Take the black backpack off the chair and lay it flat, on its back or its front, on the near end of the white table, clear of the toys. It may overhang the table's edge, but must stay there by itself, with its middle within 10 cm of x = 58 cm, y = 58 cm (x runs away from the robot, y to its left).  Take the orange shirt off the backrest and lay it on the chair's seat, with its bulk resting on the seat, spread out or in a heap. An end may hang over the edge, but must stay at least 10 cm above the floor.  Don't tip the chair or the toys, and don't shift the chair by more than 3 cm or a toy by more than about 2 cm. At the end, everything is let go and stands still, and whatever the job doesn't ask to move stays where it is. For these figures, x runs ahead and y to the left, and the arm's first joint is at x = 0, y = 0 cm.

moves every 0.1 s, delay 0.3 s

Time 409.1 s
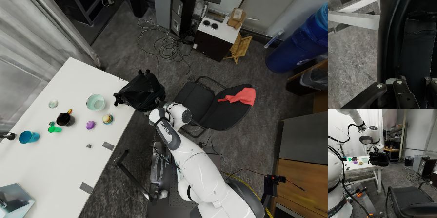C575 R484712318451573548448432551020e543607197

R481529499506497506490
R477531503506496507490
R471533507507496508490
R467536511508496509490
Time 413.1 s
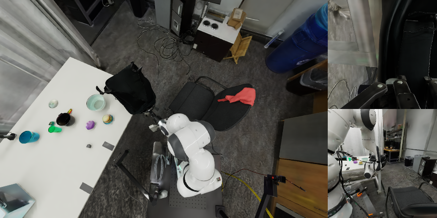C575 R458761321432518571487402513020e527634252

R500496498
R500496498
R500496498
R501496498
R501496498
R501496499500500500536
R501497499500500500536
R501497499500500500535
R503500499499501499527
R505504498499501499517
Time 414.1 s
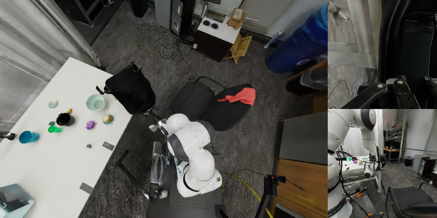C575 R457760321431518570488402512028e527634252

R506508497498501499507
R506511496497501499500
R506510497
R505509499
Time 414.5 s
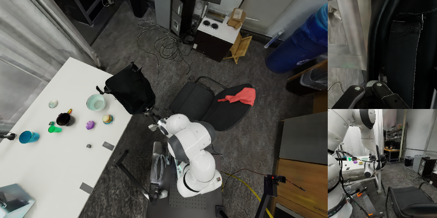C575 R457757321431516570488401511055e528633251

R504507501
R502505502
R500505501
R499504501
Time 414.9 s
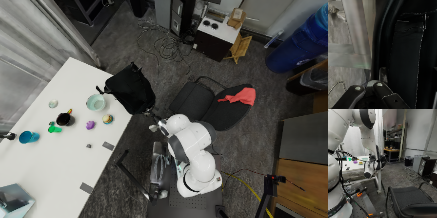C575 R458759320431518570488402513055e528633251

R498504501
R498504501
R498504501
R498504501
R498503501
R498502502
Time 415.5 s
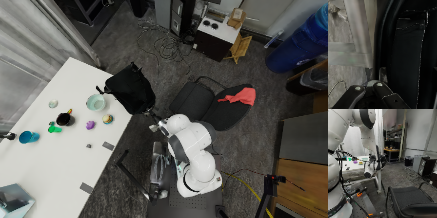C575 R459759320431518570488402513055e528633251

R498501502
R498501503
R499500502
hold
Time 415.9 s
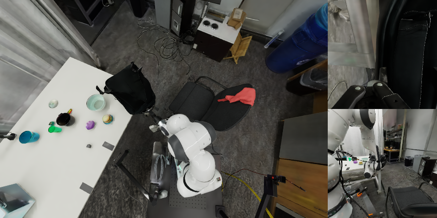C575 R458760320431519570487402514055e528633251

hold
hold
hold
R513496493
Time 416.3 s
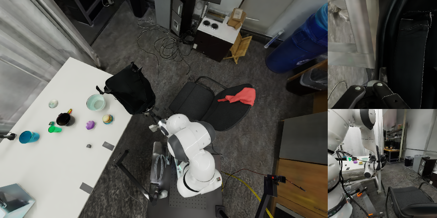C575 R459760320432519570487402514055e528633251

R525491486
R526491486
R531480485500496497500
R532469486500492495500e526466470
R532460490499487490500e528457458
R533454494497485487500
R531450496497483485500
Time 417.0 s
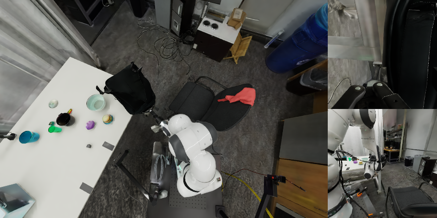C575 R464761318431522569484402515055e530630249

R529450496497482484500
R527452495496482483500
R526456497496482483500
R526459498496482483505
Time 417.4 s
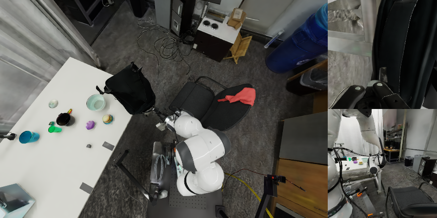C575 R473751320425535557468406515055e536621239

R526461499496482483505
R529465500496483483507
R531468500496484483500
R536472501496484482500
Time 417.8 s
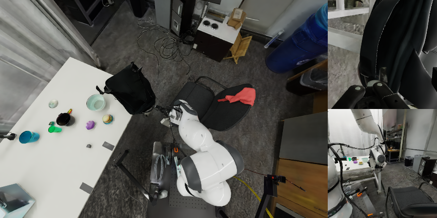C575 R480738321424552539447416510060e540613225

R540476501496484482500
R544481501497485482500
R547485501498486482500
R536491496497489487500
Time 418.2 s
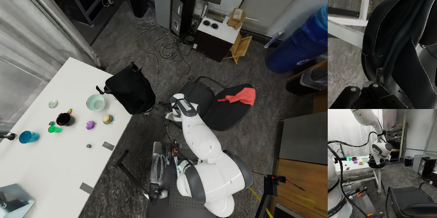C575 R491729324431567526431428502062e542611219

R536494495497489488500
R538495494497488488500
R537496493496488489500
R541495494496488489504
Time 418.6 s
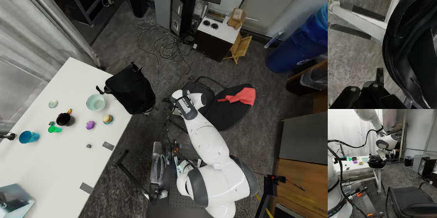C575 R503726328441578521420441494062e544610217

R544496495496488488500
R541497494496489488500
R542498494496489487500
R544498495496488486500
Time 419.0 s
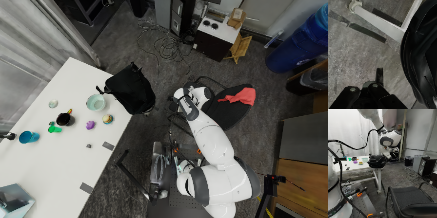C575 R515724331450585517413452486066e545610217

R541499494495489487500
R544500495495489487500
R547502496494489486500
R544504496494489487500
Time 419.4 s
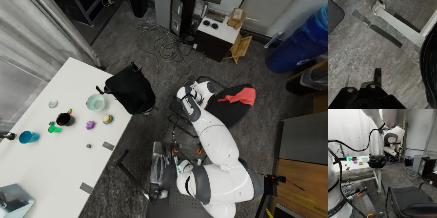C575 R527721334461591515409465477066e547610217

R546506497493490487500
R549508498493489486500
R547509498493490487500
R549511499492490486505
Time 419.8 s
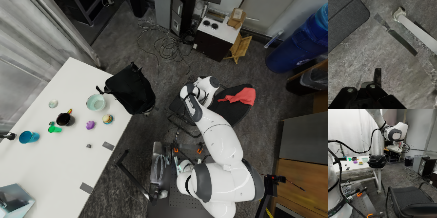C575 R539720336473595512407478469066e548610219

R551512499492489486505
R550513499491490487500
R552515499491490487500
R554516500490490487500
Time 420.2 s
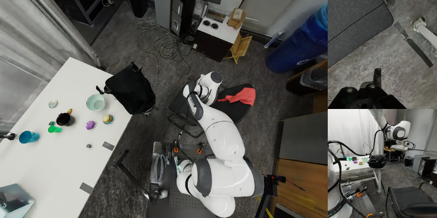C575 R550720339484598510407489464071e549611222

R554517500490490487500
R555518501489490487500
R555520501489491487500
R556521501489491487500
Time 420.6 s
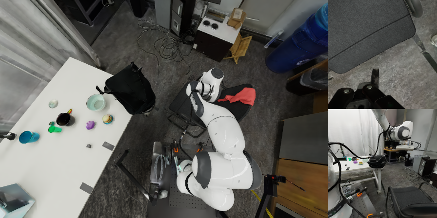C575 R563722342496600507410500457071e550614227

R543517498490493491500
R543518498489494491500
R545518498488494490500
R551520499488494489500
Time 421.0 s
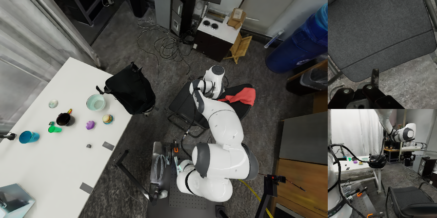C575 R576727346507600504413508452071e551617234

R544518497489495491500
R546519498489495491500
R549519499488494490500
R554520500487494489500
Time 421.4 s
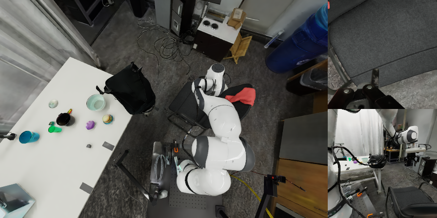C575 R586730349515599500416513448071e552621240

R546518498488495490500e513522524
R548519499488495490500e514524524
R549519499488495490500
R553519500488495489500
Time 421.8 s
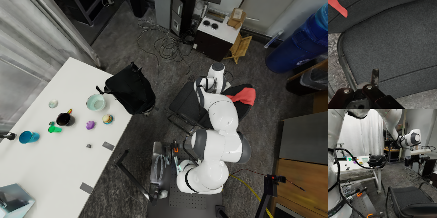C575 R597735352524597497419518444071e554626247

R545517498489496491500
R547518499489496491500
R550518500488496490500
R555518501488495489500
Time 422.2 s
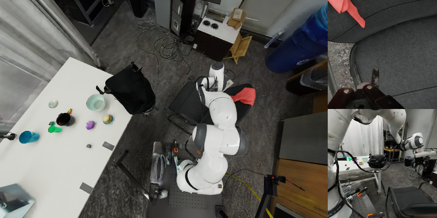C575 R609740356534594494424523439071e557633253

R548516499489496490500
R549518498489497490500
R551519498489497490500
R555520499488496489500
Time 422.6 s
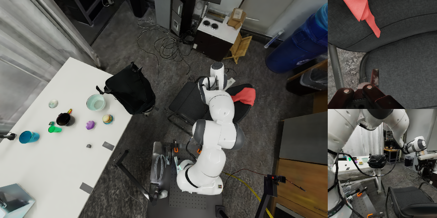C575 R619744359541591491428526435071e558640258

R546516497489497491500
R545521494490498492500
R544524491491499493500
R544525489491499494500
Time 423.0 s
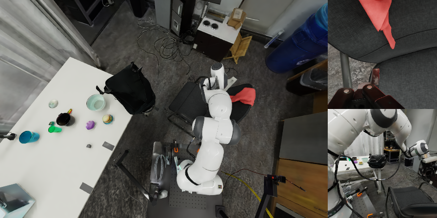C575 R629749361548587490433529432071e560648263

R538520489492499495500
R534519489493499496500
R529517489494499497500
R527517489494499497500
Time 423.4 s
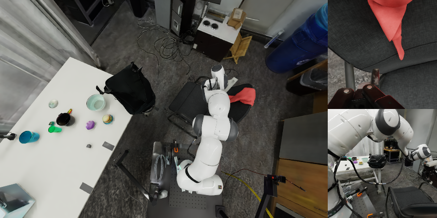C575 R638756361552584487435529430071e563655267

R526515488495499497500
R525514488495499498500
R523512488495499498500
R523511487495500498500
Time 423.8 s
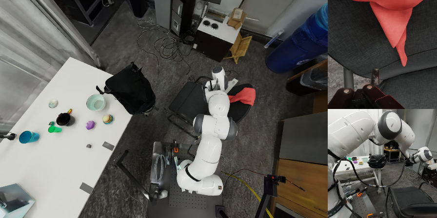C575 R641760361553584486435529430071e565659268

R522510488495500498500
R522510488495499498500
R520509488495499498500
R519507488495499498500
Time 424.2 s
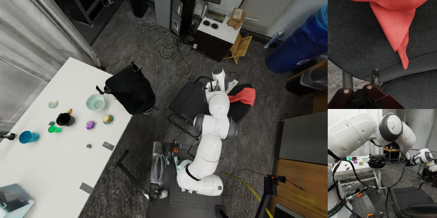C575 R643763361553584486435529430071e566661268

R517505488495499498500
R517503489495499498500
R517502488495500498500
R517502488495500498500
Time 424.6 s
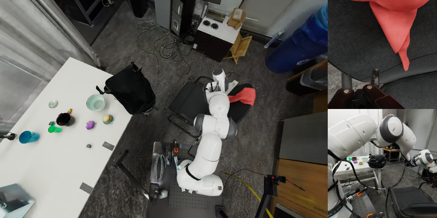C575 R644765361553584486436529429071e566662269

R516503488495500498500
R514503489495500499500
R509502491496500499500
R503500495
R499498498
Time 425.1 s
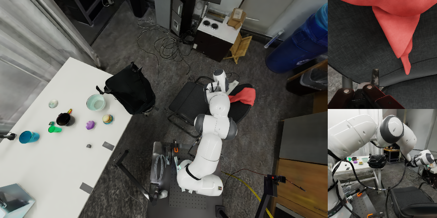C575 R648765358554583484436528428071e567663269

R497498500
R496498500
R496500500
R497500500
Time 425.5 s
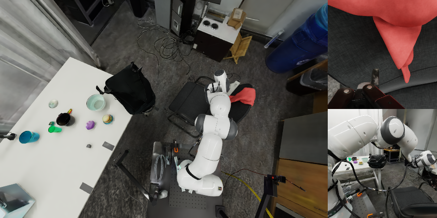C575 R649765358555582483436527428071e568664269

hold
hold
hold
hold
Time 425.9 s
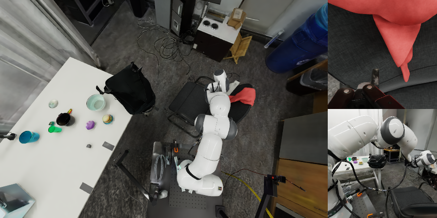C575 R648765358555582483437527428071e568664269

R508513497
R515525495501502501500
R515525496
R520531498
R520531502503501501500
R516526505504500501500
R515525506504500501500
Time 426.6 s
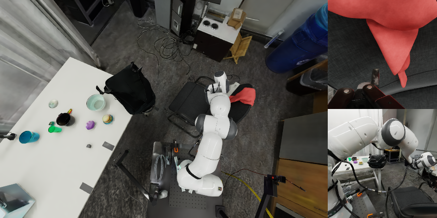C575 R652772354554582480435525428071e570668269

R513522507504500501500
R511520507504499501500
R509515508504499501500
R508514508504499501500
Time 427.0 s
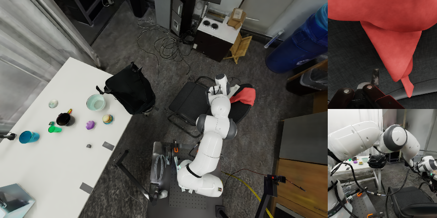C575 R656777353554581480435525429071e572672270

R507512508504499501500
R508512507503499501500
R508513507503499501500
R508513506503499501500
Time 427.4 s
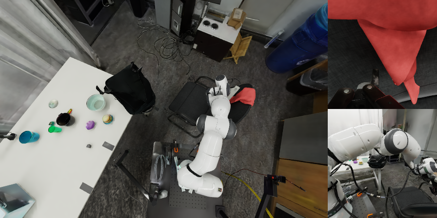C575 R658781353554581480435526429071e574675270

R508513506503499501500
R507511507503499501500
R505508508504499501500
R504506508504499501460
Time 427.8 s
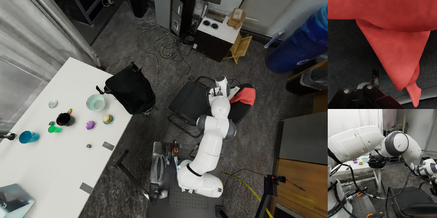C575 R659783352555581480435526429071e574677270

R503504508504499502460
R503504508503499502460
R503504507503499502460
R502505505502500502460
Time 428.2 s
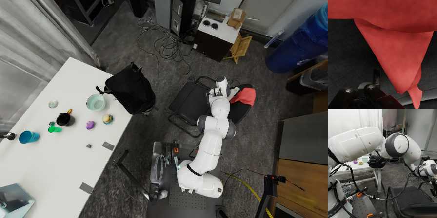C575 R660784353555581480435526429053e575679270

R500506502502500501462
R499505500501500501472
R499505499500500501481
R500505498500500500485
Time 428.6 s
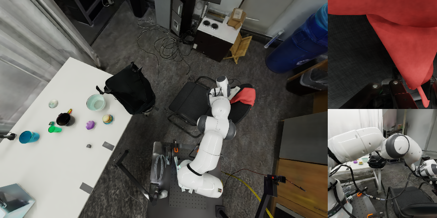C575 R660784355554582483435527429017e576679270

R500504498500500500485
R499504498500501500485
R499504498
R499504498
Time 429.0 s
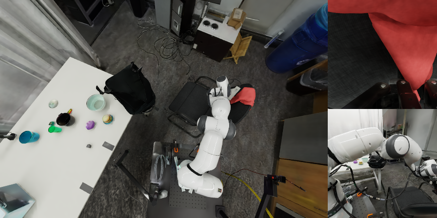C575 R660784355554582483435527429014e576680270

R499503498
R499503498
R499503498
R499503498
R499503498
R500503498
R500503498
R500503498
R500503498
R500503498
R500503498
R500503498
R500503498
R500503498
R500503498
R496490499502500502490
R492477501503499503490
R488464502504498505490
R485452500505498506490
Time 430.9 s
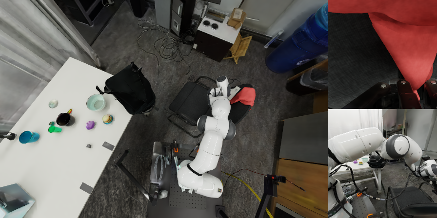C575 R660784355554583483435527429014e576679270

R485440496505498508487
R485432493505497508488
R487426489505496509489
R489424485505495509490
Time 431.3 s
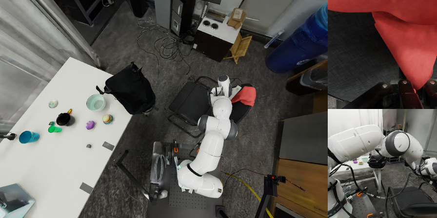C575 R659778358551586489435529430011e576673268

R491424482505495510490
R491425481505495510490
R491425480506495510490
R491426480506494509490
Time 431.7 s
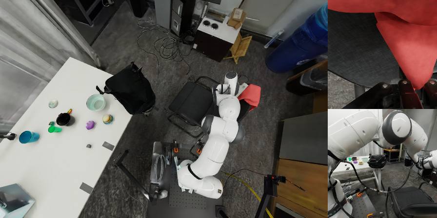C575 R659761359544590497434529431011e577659264

R492425480506494508490
R492425479506494507490
R494424478506494506490
R494424476505494506490
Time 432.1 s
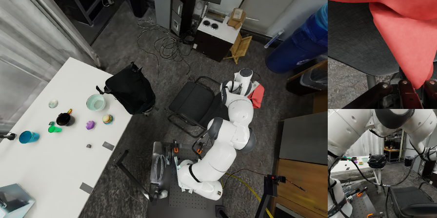C575 R662742357536593505434529431011e580647256

R495424474505494506490
R495423474504495506490
R493421476505495505490
R490419478505496505490
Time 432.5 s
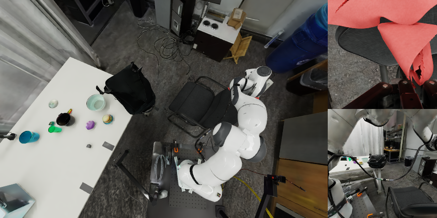C575 R668720352530594516434532432011e581636246

R488419479505497504490
R489419480506498504490
R488419482507500503490
R488419484507502503490
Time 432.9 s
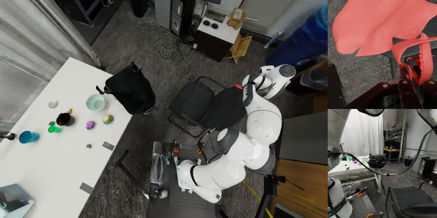C575 R671702349527594523434535434011e581630239

R486419486507504502490
R484418488508506502490
R482418489509509502490
R481418490510511502490
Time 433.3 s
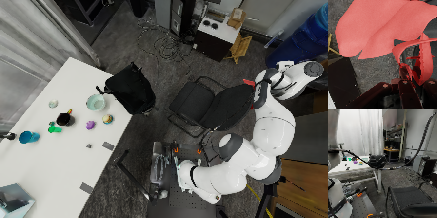C575 R673681345526591532431540440011e579624233

R478420491510513502490
R476421491511513503490
R472423493511514504490
R468425495512514504490
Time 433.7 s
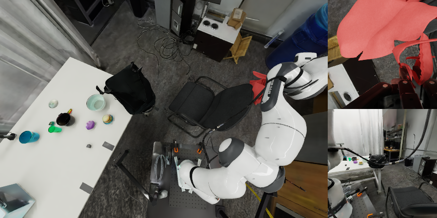C575 R672659345529587540425547453011e576620229

R463427497512514505490
R459429499513514506490
R455431500513513508490
R452433501514513509490
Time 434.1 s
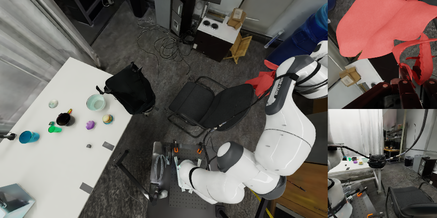C575 R666636346534580549418551473011e571617225

R448436502514513510490
R445438503515513511490
R442439505515513511490
R441440506516512512490
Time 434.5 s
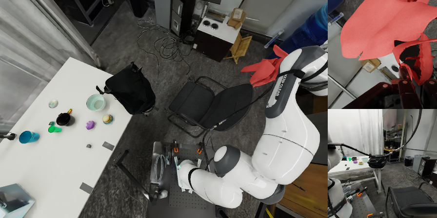C575 R655618350534574558412547493011e567614222

R439443508516512512490
R438446509515511511490
R441455509513509510490
R446463507510507508490
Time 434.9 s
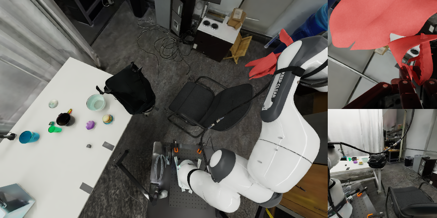C575 R642604354533569565407536508011e563613221

R451469506508506507490
R453474505507505506490
R452476506506504506490
R451478506506503505490
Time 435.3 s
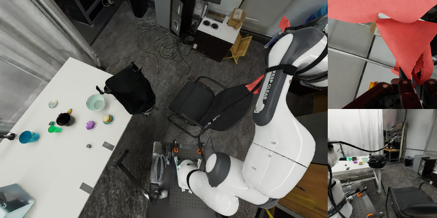C575 R626593360529563572404523518011e560612220

R462482501504503503490
R461484501503502503490
R459485502503502504490
R455485504503502504490
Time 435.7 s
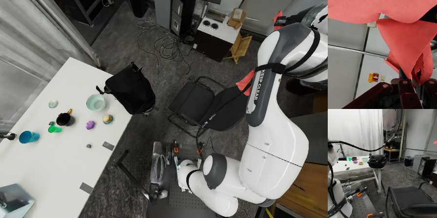C575 R612589365525560576403513521011e558611220

R460486502503502503490
R464486500503501502490
R469486498502501502490
R472487497502502501490
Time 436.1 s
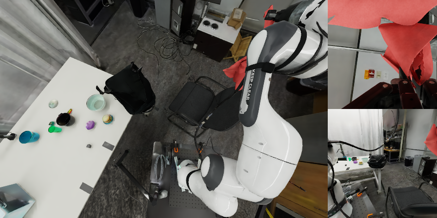C575 R603587369521559578403506522011e556611220

R474488497501502501490
R477488496501502500490
R481489495
R483489495501501499490
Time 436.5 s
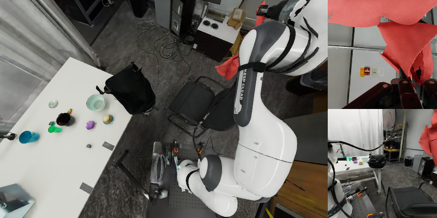C575 R595586371518557580402501521011e555611221

R485489495
R484489495501501499490
R484490495
R485490495
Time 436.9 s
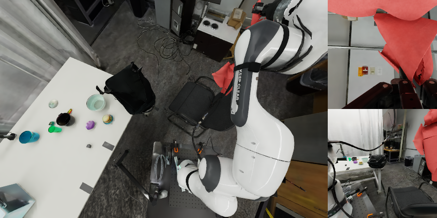C575 R592585372517557581402499521011e554611221

R488491494
R491491493
R493491493
R493491493
